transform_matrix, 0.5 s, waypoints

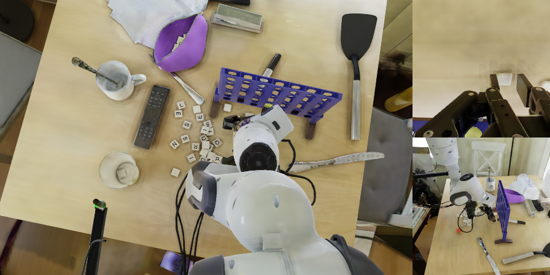R 547 214 22, 43 11 -90, -25 97 0, 28. Camera 297 236 1051, 16 6 -99, 39 -92 1
matrix: -0.868 -0.253 0.427 0.547 -0.226 0.968 0.113 0.214 -0.441 0.002 -0.897 0.022; gripper: 0.028

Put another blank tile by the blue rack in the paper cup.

matrix: -0.867 -0.251 0.430 0.551 -0.223 0.968 0.116 0.214 -0.445 0.004 -0.895 0.015
